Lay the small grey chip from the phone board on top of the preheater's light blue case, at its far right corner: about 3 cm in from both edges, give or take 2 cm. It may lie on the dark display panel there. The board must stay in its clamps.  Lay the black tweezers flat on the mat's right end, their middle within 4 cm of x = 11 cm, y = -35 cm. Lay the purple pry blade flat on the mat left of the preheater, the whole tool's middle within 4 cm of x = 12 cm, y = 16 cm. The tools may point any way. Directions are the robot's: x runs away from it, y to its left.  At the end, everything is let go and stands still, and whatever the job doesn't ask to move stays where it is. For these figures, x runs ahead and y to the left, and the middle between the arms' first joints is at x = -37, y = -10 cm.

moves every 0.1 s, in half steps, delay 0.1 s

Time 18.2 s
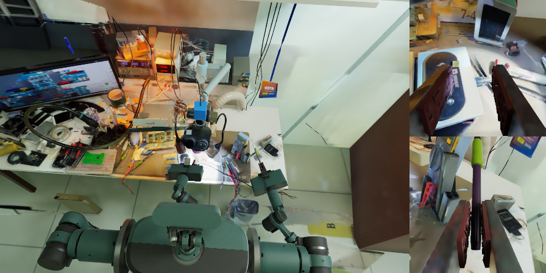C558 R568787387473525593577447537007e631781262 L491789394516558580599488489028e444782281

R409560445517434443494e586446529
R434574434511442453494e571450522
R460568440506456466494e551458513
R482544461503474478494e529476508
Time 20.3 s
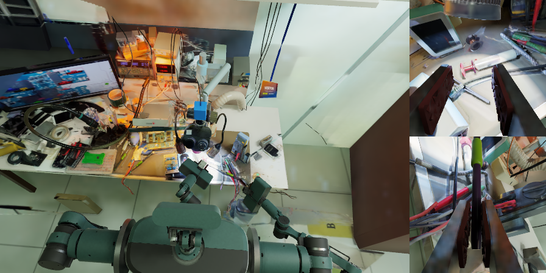C558 R554801374447533578536425555007e646771267 L510790390536559572575528440028e443782288

L549500485516546529500e495500524
L549502483516546529500e495500524
L547504481516544529500e497498524
L545502481518546527500e497498524
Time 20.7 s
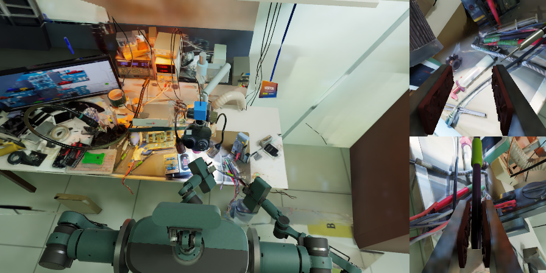C558 R554801374447533578536425555007e646771267 L522790386548560564536553423028e442782294

L543502481520544527500e495500522
L541504480519542525500e495498522
L537504480519542523500e495498520
L531506480519538523500e497498520
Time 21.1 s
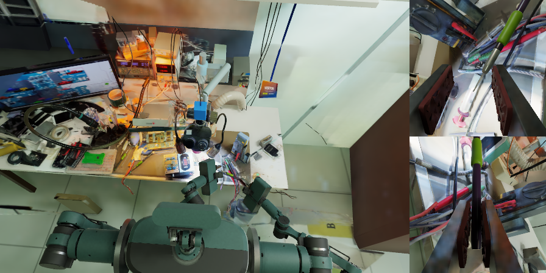C558 R554801374447533578536425555007e646771267 L530791382555561557503567426028e442782298

L529506482517534521500e497498520
L525504485515532517500e499496518
L521504485513528515500e497498514
L517504487511524511500e497498512
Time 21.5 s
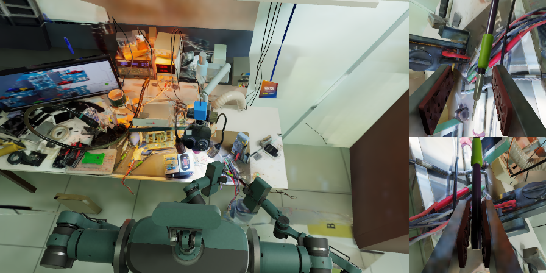C558 R554801374447533578536425555007e646771267 L536792378560563550473574438028e441781302

L513502489511520509500e497500510
L510502491508512508500e498500506
L506502496504506504500e500500504
Le500500502
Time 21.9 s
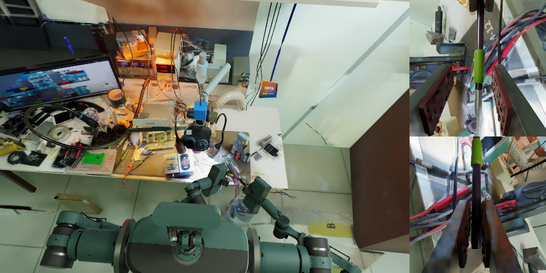C558 R554801374447533578536425555007e646771267 L537793376561563548465575444028e441781303

hold
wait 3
L502504502
L504508504
L504508504
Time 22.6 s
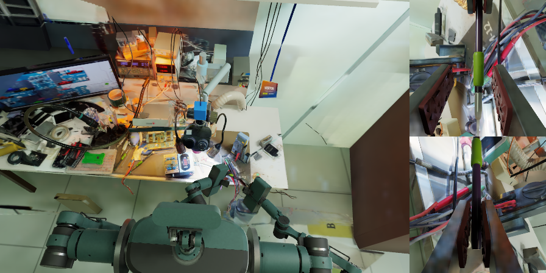C558 R554801374447533578536425555007e646771267 L538794377561563548465576445028e442781302

L504508504500500500494e522494471
L504508504500500500494e528492462
L504508502
L504506502
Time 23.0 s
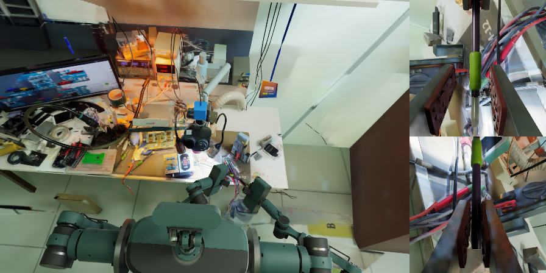C558 R554801374447533578536425555007e646771267 L539796377561563547465575445024e444780299

L504506502
L504506504e517492479
L502506502e521492475
L504504500
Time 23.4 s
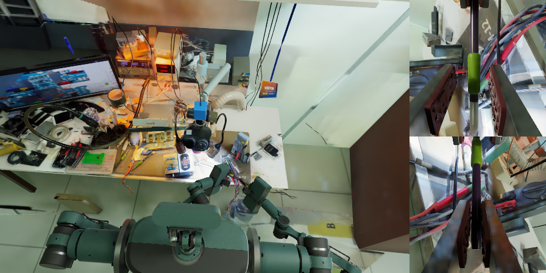C558 R554801374447533578536425555007e646771267 L540797378561563548465576445024e446779297

L504506504
L504506506
L502506504e513492489
L502504504e515492485
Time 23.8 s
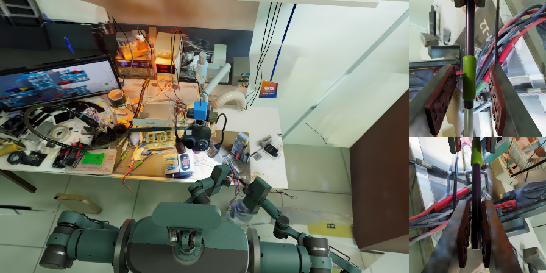C558 R554801374447533578536425555007e646771267 L540798379561563548465576445024e447778296

L504504504
L502502502500500500477
L500502500500500500477
L500500500500500500491
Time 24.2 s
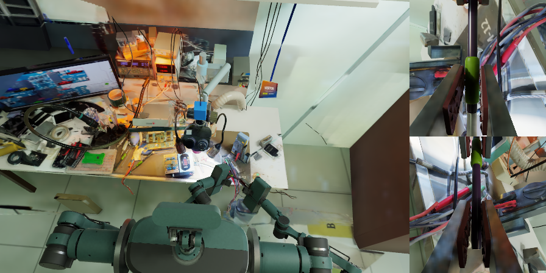C558 R554801374447533578535424555007e646771267 L541799379561563548465576445011e449778295

L500500500500500500491
L500500500500500500491
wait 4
R500500500500500500514
R500500500500500500514
R500502500502500500507
hold
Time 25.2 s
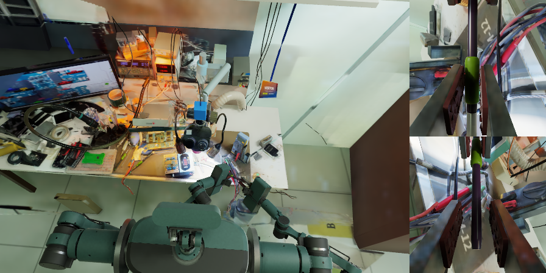C558 R554801374447532579535424555020e646771267 L541799379561563548465576445011e449778295

hold
hold
R502494492
R503488482
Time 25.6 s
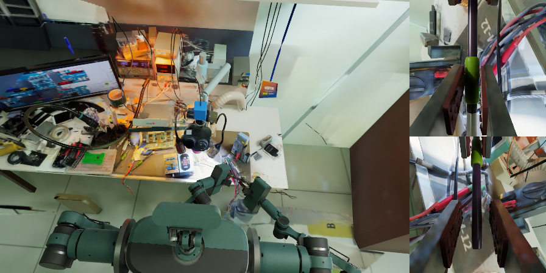C558 R554800373447532578536425555020e647770267 L541799379561563548465576445011e449778295

R505486476e526476502
R506486474e530470506
R505492488
hold
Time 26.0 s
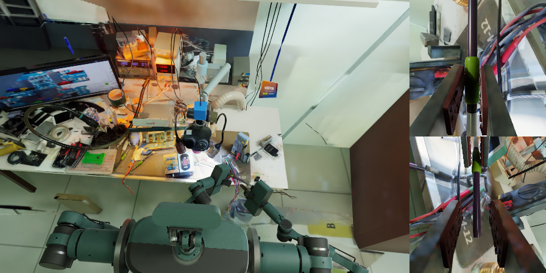C558 R555798369447532579536424555020e650767266 L541799379561563548465576445011e449778295

hold
hold
L490502503498498500491e496504502
L459504510494488500491e482512505
L421506519488476499491e464524506
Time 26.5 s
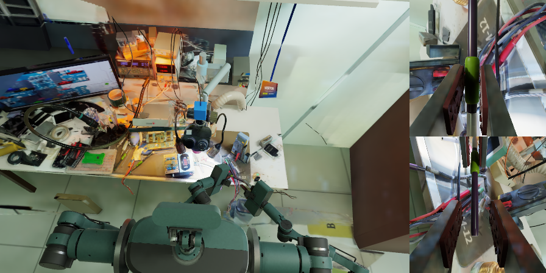C558 R555798369447532579536424555020e650767266 L535799381558565549469573439011e444780296

L387506523484468499491e447532511
L361502522482462499491e433536514
L343494517482456497491e421538517
L334488510482454495491e413536519
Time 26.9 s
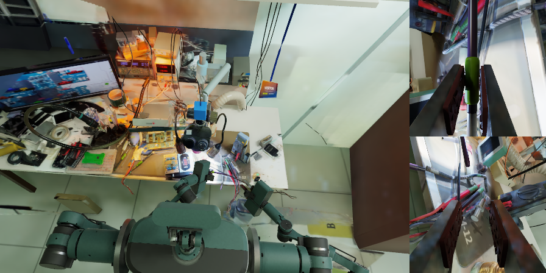C558 R555798369447532579536424555020e650767266 L504799385544571555493564423011e431787299

L334484502484454493491e409530521
L341478495485454491491e411524519
L357476490487458491491e419516519
L379476489489466491491e431510518
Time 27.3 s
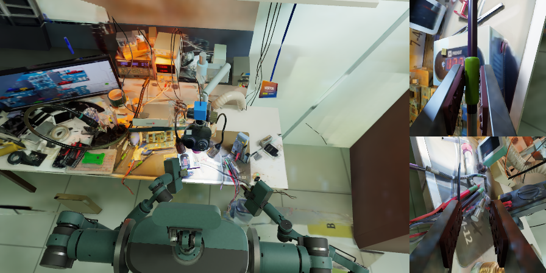C558 R555798369447532579536424555020e650767266 L471794383530575559524554419011e415791303

L411480489494476492491e447506513
L450490493496486496491e468502506
L482496497e488500503
hold
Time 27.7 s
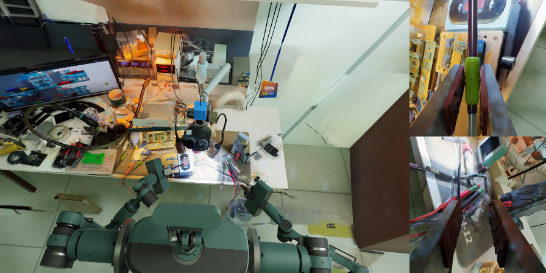C558 R555798369447532579536424555020e650767266 L461792382526576560533551421011e408792305

hold
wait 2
L496500504e500500500
L487502517500496500491e504498504
L476502529498490500491e512496507
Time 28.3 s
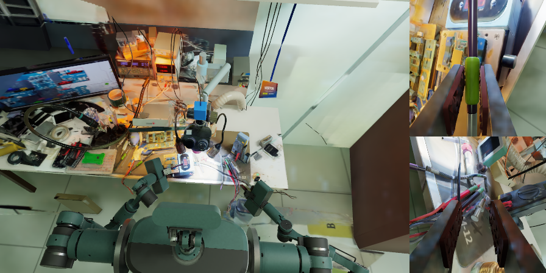C558 R555798369447532579536424555020e650767266 L460792384526576560534551421011e408792305

L466504542494488500491e521492513
L459506548492486500491e525490517
L451508551490482497491e529488516
L445514549486480495491e533486516
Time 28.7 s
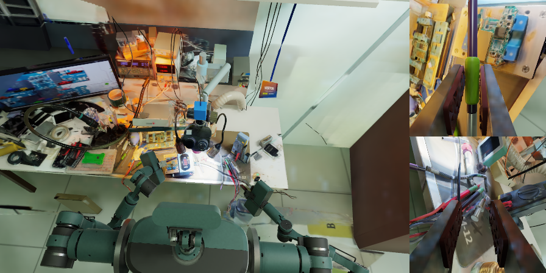C558 R555798369447532579536424555020e650767266 L451794394519579558543546423010e413790308

L444518543484482493491e537484518
L448522535483482489491e537482516
L455528527481482485491e539482514
L461534518479484483491e541480514
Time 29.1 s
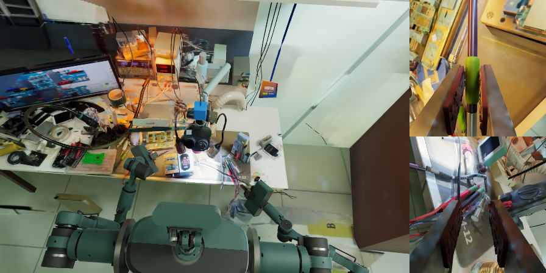C558 R555798369447532579536424555020e650767266 L439799402518585549557532424010e421786311

L472534508481488481491e541478512
L480534499481488479491e539480508
L494530494483490481491e537480508
L498528492485492483491e532482506
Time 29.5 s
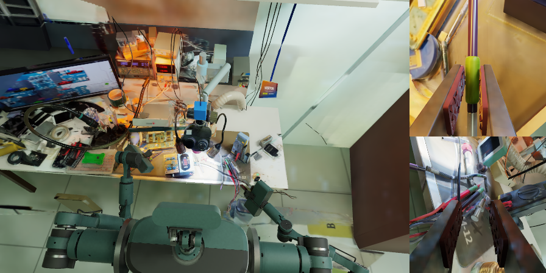C558 R555798369447532579536424555020e650767266 L435807402527588539566512426010e428782313

L503524490487494483491e526484504
L506516492491496486491e518488503
L504508496496498492491e510494501
L502504498e504498500
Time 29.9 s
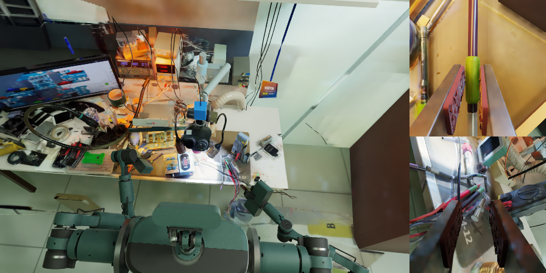C558 R555798369447532579536424555020e650767266 L435811400534588534569500428010e433780314

hold
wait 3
L500502500
L500506500
L500508500
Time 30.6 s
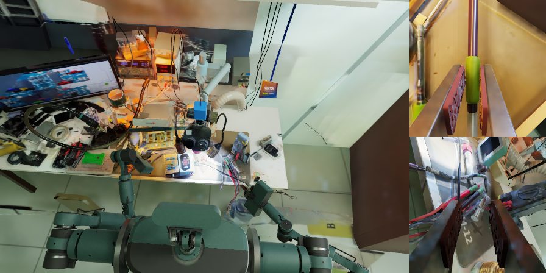C558 R555798369447532579536424555020e650767266 L435811400535588533569500428010e433779314

L500508500
L500510500
L500510500
L500508500500502502491
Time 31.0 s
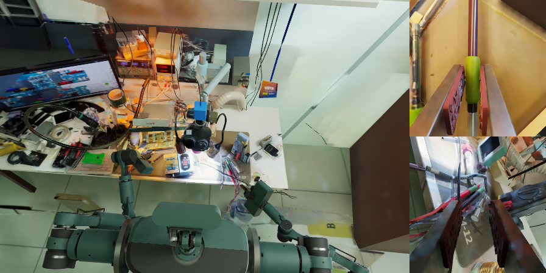C558 R555798369447532579536424555020e650767266 L436813400535588533569500428010e433780313

L500508500
L500506500
L500508500
L500510500
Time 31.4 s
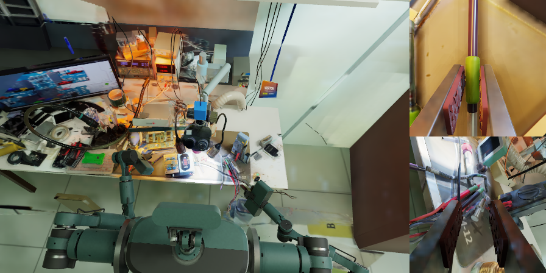C558 R555798369447532579536424555020e650767266 L436814400534588533569500427010e433780313

L500508498
L500506498
L500506500
L500508500
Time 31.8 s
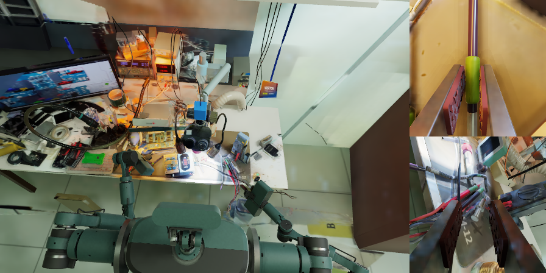C558 R555798369447532579536424555020e650767266 L436816400534588533569501427010e433780312

L498508500
L500500500
L500500500
hold
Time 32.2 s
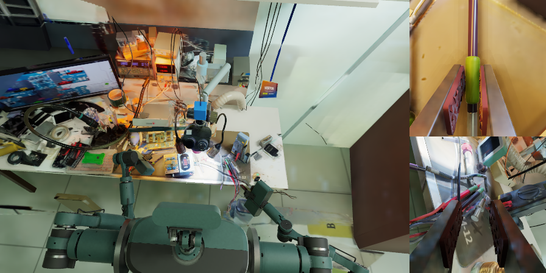C558 R555798369447532579536424555020e650767266 L436816401535587534569501427010e433781312

L500500498
L498498498
hold
L500500500500500500514
L500500500500500500511
hold
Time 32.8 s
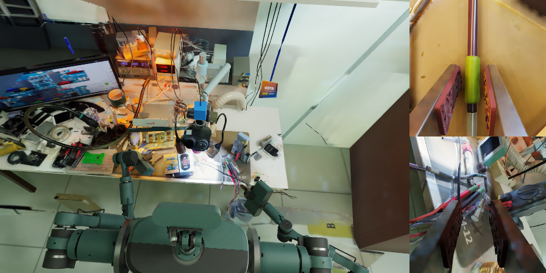C558 R555798369447532579536424555020e650767266 L436816400535588533569501427022e433780312

hold
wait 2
L500486500502500498500
L500472500
L498452492509500489500
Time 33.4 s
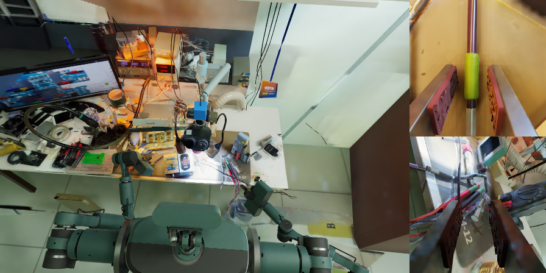C558 R555798369447532579536424555020e650767266 L435812400536587535569501427022e433781311

L495438484519500481500
L491432477521500479509
L488430469521500477509
L490446471519500481523
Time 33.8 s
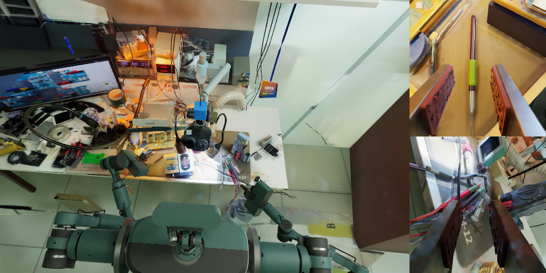C558 R555798369447532579536424555020e650767266 L434799395548575546569501427030e434781309

L491464477513500485520
L495484486506500494507
L500496496
hold
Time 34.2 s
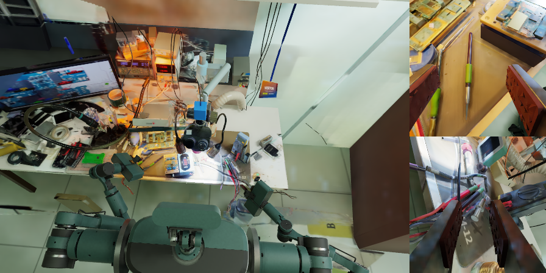C558 R555798369447532579536424555020e650767267 L432794392552569550569501427050e435781307

hold
hold
R498500502498502502500e500498508
R493502512492504506500e495506518
R486504527489508515500e486516529
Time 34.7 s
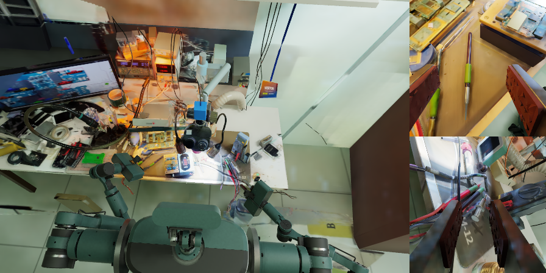C558 R555798370447533579537426556020e649768269 L433794392552569550569501427050e435781306

R474506538483514523500e476524543
R463508544478516527500e467528558
R451512549472518532500e460528570
R441514554470518532500e453526585
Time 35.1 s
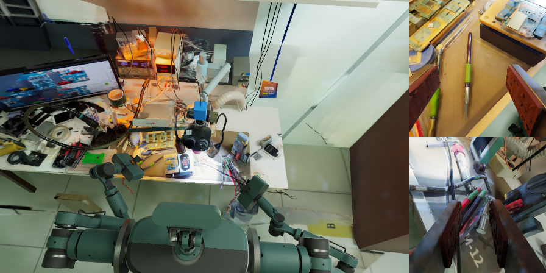C558 R546801381450536579561450562020e642773283 L433794392552569550569501427050e435781306

R427512552466518532500e445520595
R418516545462518530500e440510604
R410514539461516526500e436498612
R406514530461514520500e430488612
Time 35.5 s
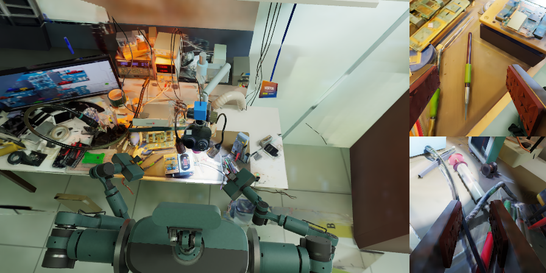C558 R531805389451546574575479563020e631775301 L433794392552569550569501427050e435781306

R409514519461514512500e428476610
R415512513462512506500e428462608
R424512502466512502500e428452600
R440508500472514496500e429444592
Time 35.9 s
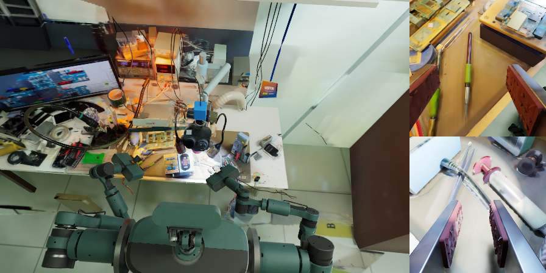C558 R512809392454563563582503557020e615768323 L433794392552569550569501427050e435781306

R454508497473514490500e431438580
R466504494477514487500e434438570
R480502493483514485500e441440556
R490498495489512485500e450446543
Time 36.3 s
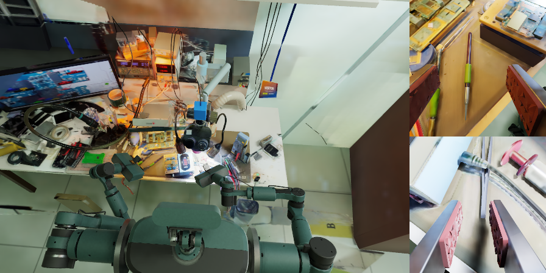C558 R504811390467577555588505547020e602756337 L433794392552569550569501427050e435781306

R498496498493512488500e462454532
R502496500495508490500e473464522
R504500500498504492500e485480513
R504500502e494492504
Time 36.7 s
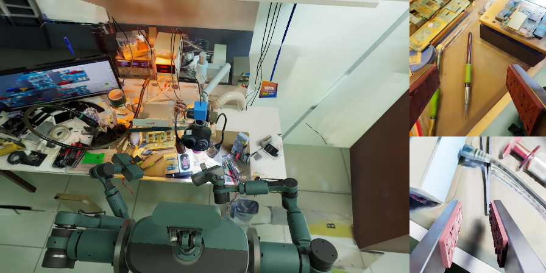C558 R504810389475581553591500542020e595749343 L433794392552569550569501427050e435781306

R504500502
R504500502
R504500500
R504500502
hold
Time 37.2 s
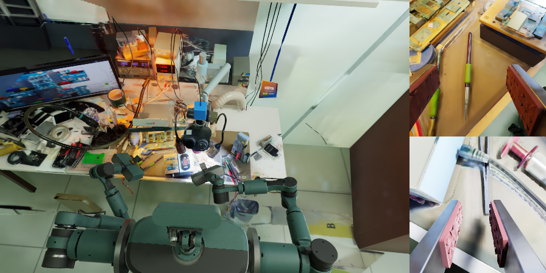C558 R504810390476581553591500541020e595749343 L433794392552569550569501427050e435781306

hold
R500502502
R500504504
R502504504e499534480
R500504506e498544474
R498504504
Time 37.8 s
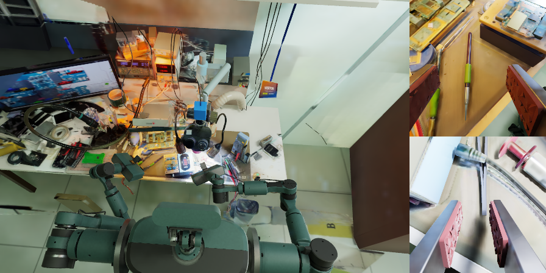C558 R505811390477582553591499541020e594752341 L433794392552569550569501427050e435781306

R500504504
R500504506e495524484
R500504506e495530480
R498504504
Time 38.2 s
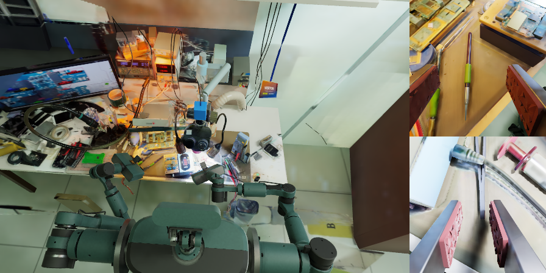C558 R505812391477582553591499541020e594756339 L433794392552569550569501427050e435781306

R500504504
R500502504
R500502506e493520484
R500504506e493524482
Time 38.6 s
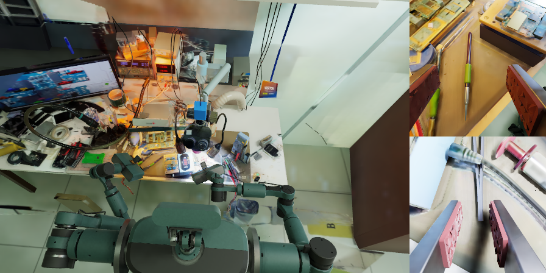C558 R505813393477581553591499541020e593758337 L433794392552569550569501427050e435781306

R498506504
R498504504
R500504506
R500504506
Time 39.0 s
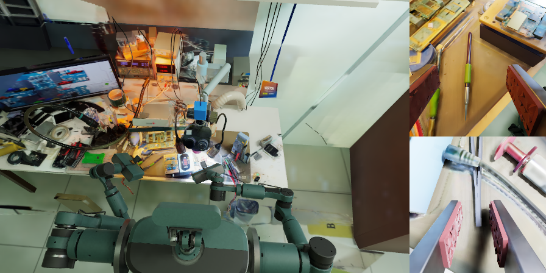C558 R505813394477582553591499541020e592761335 L433794392552569550569501427050e435781306

R500504504e495514488
R500504504e493516486
R498504504
R498502506
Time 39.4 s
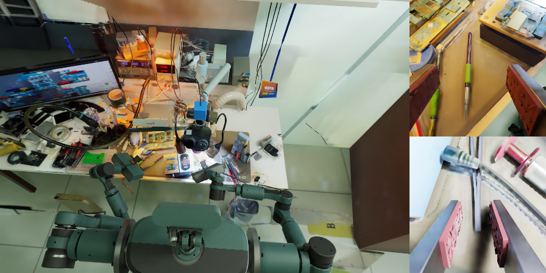C558 R505814394477582553591499541020e592762334 L433794392552569550569501427050e435781306

R500504506
R500504504
R500504502
R500504502
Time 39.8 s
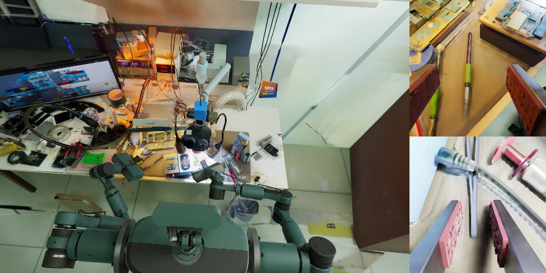C558 R505815395477582553591499541020e591763334 L433794392552569550569501427050e435781306

R500506504e495512490
R500506504e495512488
R498504502
R498504500
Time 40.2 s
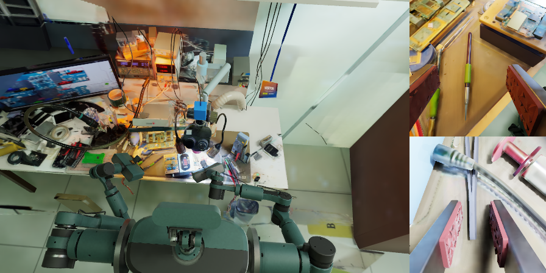C558 R505816396477582553591499541020e591764333 L433794392552569550569501427050e435781306

R500506500
R500506500
R500506500
R500504500
